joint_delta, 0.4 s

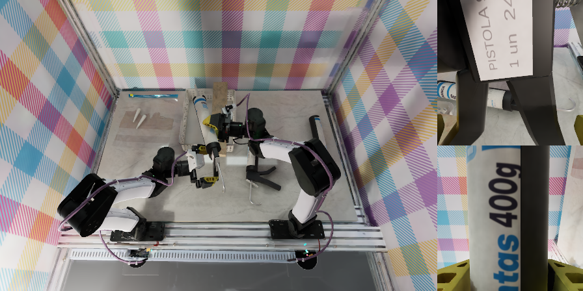R joints 30 100 52 47 -53 89, 327 35 250, 13 99 -1, 1 -1 -100, 49. L joints -37 76 20 44 41 15, 207 13 174, 20 -97 -16, -98 -18 -11, 100. Camera -189 -9 980, 51 0 -86, -1 -100 -1

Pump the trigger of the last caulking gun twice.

R501499499504505500457 L502550490567505385465
